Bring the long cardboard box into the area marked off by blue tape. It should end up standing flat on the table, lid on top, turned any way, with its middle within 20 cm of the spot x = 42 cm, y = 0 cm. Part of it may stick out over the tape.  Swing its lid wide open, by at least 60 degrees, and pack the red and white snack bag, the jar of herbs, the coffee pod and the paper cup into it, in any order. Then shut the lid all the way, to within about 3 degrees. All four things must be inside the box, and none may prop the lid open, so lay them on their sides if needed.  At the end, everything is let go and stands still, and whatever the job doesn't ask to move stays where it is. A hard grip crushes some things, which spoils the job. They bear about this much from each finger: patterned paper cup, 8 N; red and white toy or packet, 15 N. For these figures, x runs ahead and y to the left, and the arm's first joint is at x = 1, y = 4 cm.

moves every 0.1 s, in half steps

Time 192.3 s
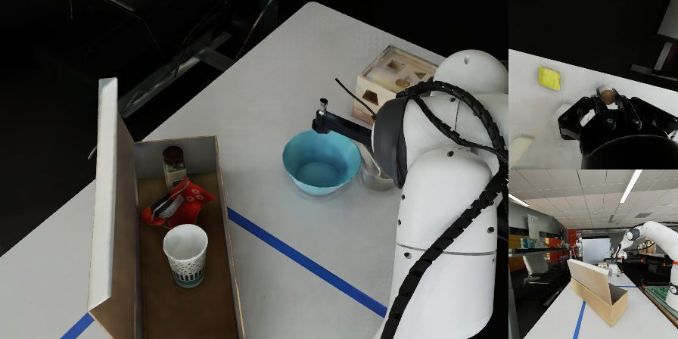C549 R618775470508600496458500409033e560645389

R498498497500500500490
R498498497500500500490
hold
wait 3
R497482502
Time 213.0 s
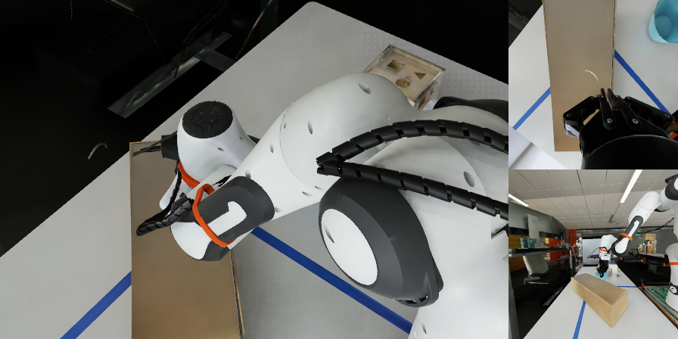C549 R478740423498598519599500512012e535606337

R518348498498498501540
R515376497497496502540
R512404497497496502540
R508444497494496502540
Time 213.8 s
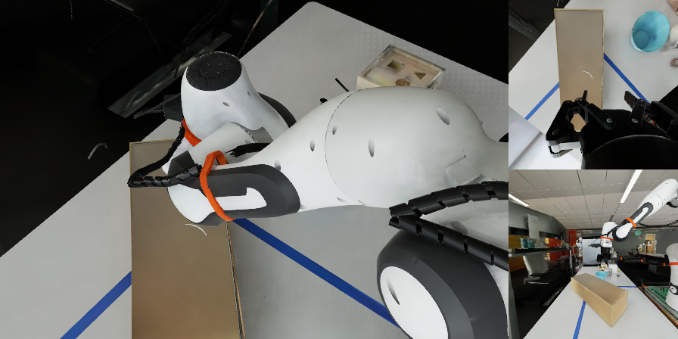C549 R482716423499598520599499511087e545603322

R491498501492496503500
R492498503494498502500
R492498505
R493500504
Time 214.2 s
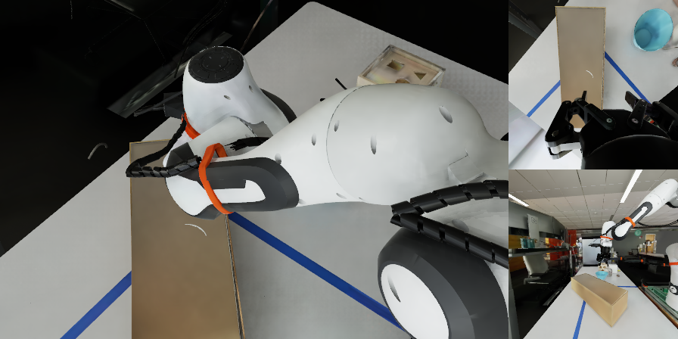C549 R482716423498598518599500512088e545603322

R495504503
R497504502
hold
hold
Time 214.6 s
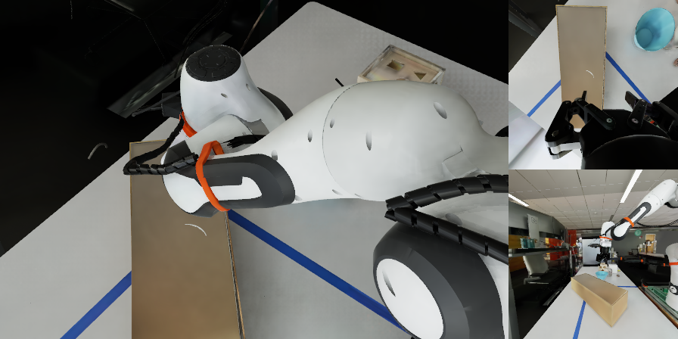C549 R481716423498599517599500513088e544603323

hold
hold
hold
hold
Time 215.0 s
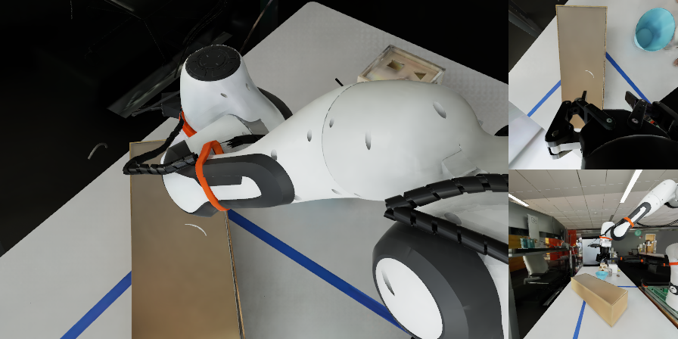C549 R481716423498599517599500513088e544603324

hold
hold
hold
hold
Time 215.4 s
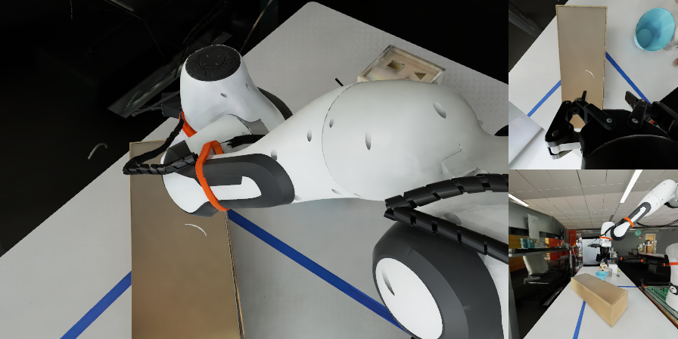C549 R481716423498599517599500513088e544603324

hold
hold
hold
hold
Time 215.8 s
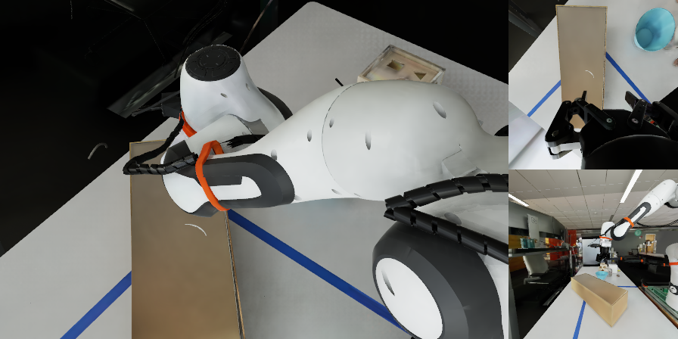C549 R481716423498599517599500513088e544603324

done
